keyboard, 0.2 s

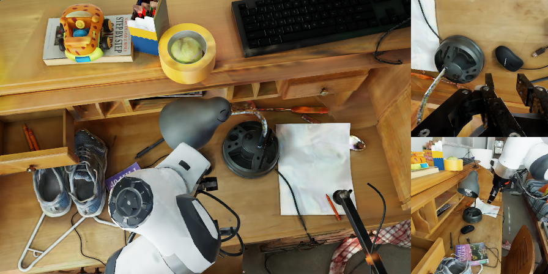R -23 836 210, 23 92 30, -97 26 -5, 35. Camera 1115, 0 93 36, 100 0 0

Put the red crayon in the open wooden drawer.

> d20 f3 w2 k2 e2
